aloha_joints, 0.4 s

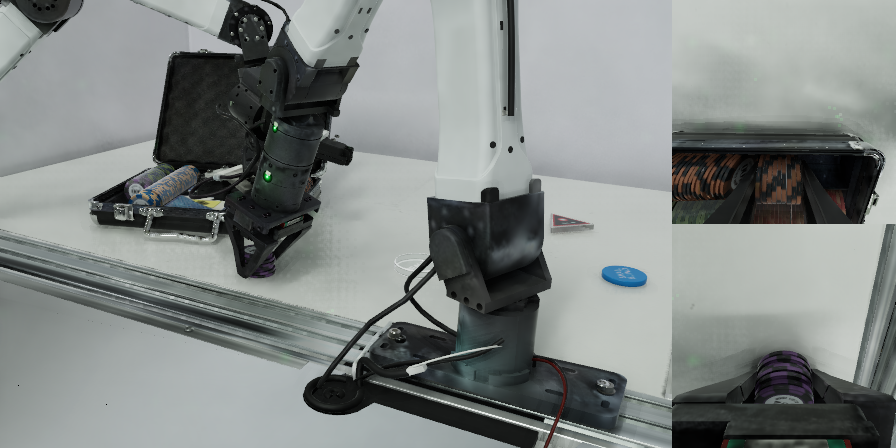R joints 66 100 48 -20 -6 -17, 124 -79 14, 4 34 -94, -99 11 0, 39. L joints -53 137 115 -58 4 19, 298 -7 37, 6 -16 -99, -96 -29 -1, 39. Camera -497 -514 318, 84 44 -32, 47 -88 1
[-0.924, 2.398, 2.009, -1.012, 0.062, 0.333, 0.41, 1.152, 1.738, 0.846, -0.347, -0.103, -0.296, 0.41]

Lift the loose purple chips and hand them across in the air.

[-0.922, 2.410, 2.014, -1.021, 0.065, 0.328, 0.36, 1.157, 1.755, 0.838, -0.349, -0.096, -0.293, 0.00]
